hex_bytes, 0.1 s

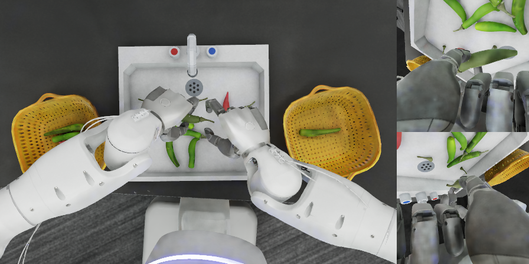R 22 717 14, -47 87 14, -10 11 -99, 36, tips -48 -72 198, -45 -114 196, -24 -75 101, -4 -76 95, 16 -83 86. L -31 738 19, 19 97 -14, 25 9 96, 17, tips -42 80 196, -42 105 195, -21 73 101, -1 75 98, 17 80 87. Camera 856, -1 100 -2, 100 1 0

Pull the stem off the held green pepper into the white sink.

80080080080080080099E800800800800800800800800800800800800800800800800800800800800800D2D800800800800800800800800800800800800800800800
